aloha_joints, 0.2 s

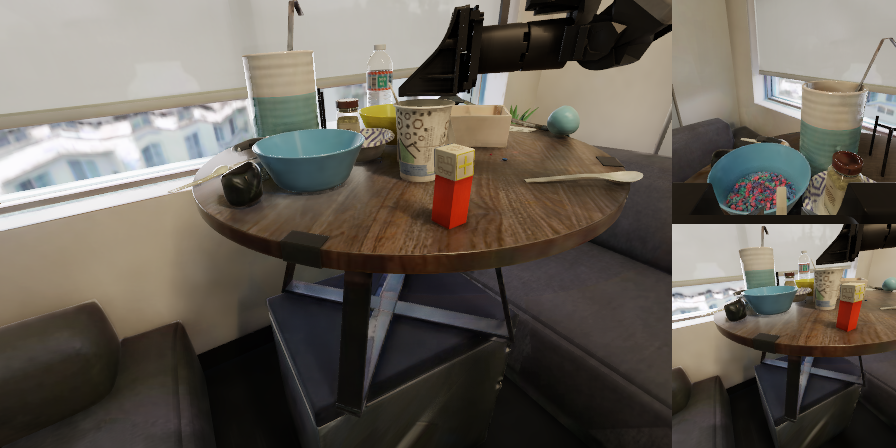R joints 1 124 72 51 -39 0, 570 113 132, 77 64 -2, 64 -77 -1, 32. Camera 207 493 189, 74 -48 -47, -57 -82 -6
[0.011, 2.170, 1.260, 0.883, -0.685, -0.009, 0.44]

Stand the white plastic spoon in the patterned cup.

[-0.021, 2.020, 1.185, 0.835, -0.720, -0.030, 0.44]
